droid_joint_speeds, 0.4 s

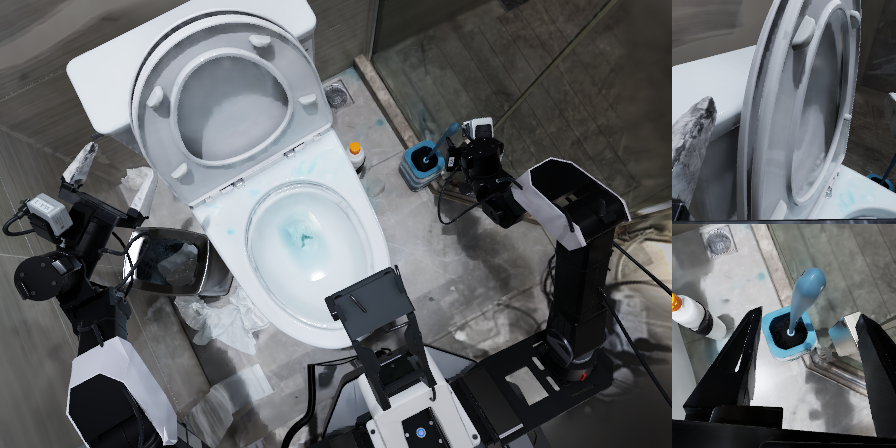R joints 1 97 -36 -54 -18 16, 440 -369 470, 74 -29 -61, -37 -93 -1, 54. L joints 7 100 -88 -62 -55 -20, 557 243 766, 63 -76 14, -78 -62 8, 101. Camera 245 38 1352, 16 -8 -98, -43 -90 0

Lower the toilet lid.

[0.00, 0.00, 0.00, 0.00, 0.00, 0.00, 0.46, -0.14, 0.08, -0.31, 0.48, 0.08, 0.27, 0.00]
